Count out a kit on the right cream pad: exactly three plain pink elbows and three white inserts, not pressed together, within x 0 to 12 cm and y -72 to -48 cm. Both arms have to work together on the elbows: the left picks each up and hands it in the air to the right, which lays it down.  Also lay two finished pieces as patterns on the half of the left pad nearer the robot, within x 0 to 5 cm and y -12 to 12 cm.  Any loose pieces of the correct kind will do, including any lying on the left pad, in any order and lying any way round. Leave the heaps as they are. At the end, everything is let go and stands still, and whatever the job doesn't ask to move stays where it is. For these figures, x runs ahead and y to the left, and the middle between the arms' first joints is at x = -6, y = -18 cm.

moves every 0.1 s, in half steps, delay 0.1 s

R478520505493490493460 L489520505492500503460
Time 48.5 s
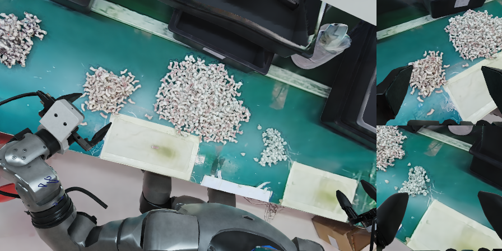C601 R640641215478560577597507523082e613626157 L481641263559560554570495429082e472627201

R455540509486482486460 L477540511483502508460
R453542510486480486460 L477542511483502508460
R449544512486478484469e490486483 L475548511481502510471e488470518
R447548512486476484481e494480485 L473554511481502510483e488468522
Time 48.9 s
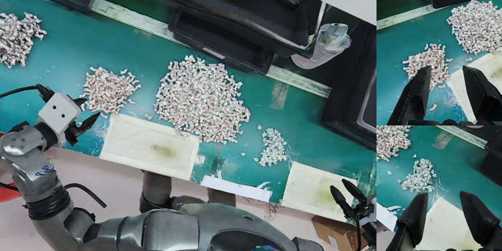C601 R634647216475566571595502531032e612626156 L478646264557566549570492429031e471626204

R447542512488476487493 L477544513483502508494
R446540517491474489500 L477546513487502508500
R443548515486472488500 L473550513485502512500
R449546510487476490500 L473548511486502514500
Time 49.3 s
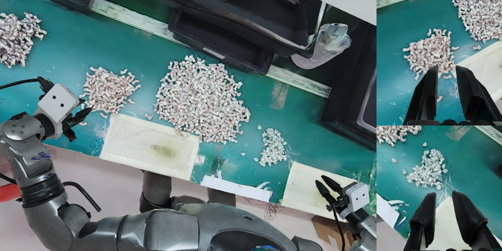C601 R625655218472573562590498544020e611624154 L474654267554573541570489429020e470622208

R447548510487474491500 L471552508486502518500e500486532
R443552513487472493500 L469556510486502520500e502488536
R449548512489472493500 L473548511490502517500
R447548508491472495500 L475548511492502515500
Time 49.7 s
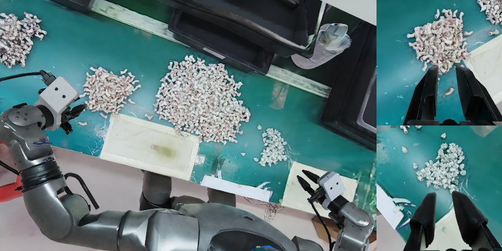C601 R616663220467580550582498558020e613624156 L469663269547581535570490429020e470621214

R449546508492472497500 L470548506492502519500
R449544510492472497500 L470544506492502521500
R464530506494480499500 L478530501494502515500
R470526502496484500500 L482526500493502513500
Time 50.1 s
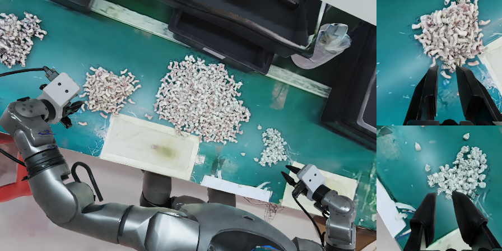C601 R608670222461583541572499570020e616625160 L466670271540586532570494429020e472622219

R474524503498486500500 L484522502495500511500
R474522505498486498500 L486522502497500510500
R478520505498488498500 L488518501497500510500
R482516502498490498500 L490514503497502508500
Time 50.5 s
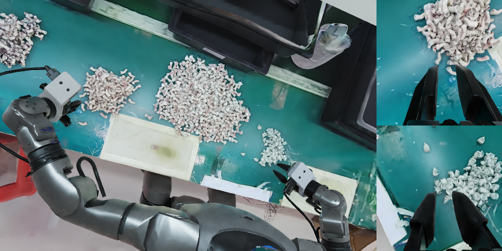C601 R604674222458583536566500575020e617626162 L464674272536589530570496429020e473624222

R484512502498492500500 L492512503499502506500
R488510501498492500500 L492512501499500506500
R488510503500492500500 L492510499499500506500
R488510503500492500500 L494508503
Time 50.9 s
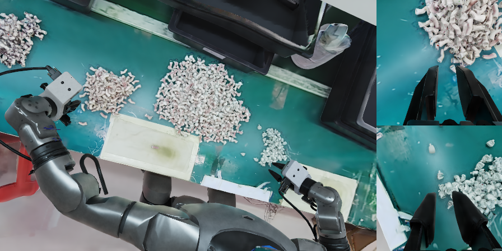C601 R602676223457584533563502578020e618627164 L463676272533590529570498428020e474624223

R488508503500492500500 L494508503498502504500
R490506503 L496506502
R494504503 L496502500
R496500502
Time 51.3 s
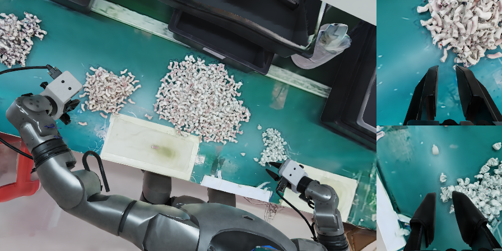C601 R600678223455584531560502580020e618628165 L462677273531591529569499428020e474625224

hold
R498498504
hold
hold
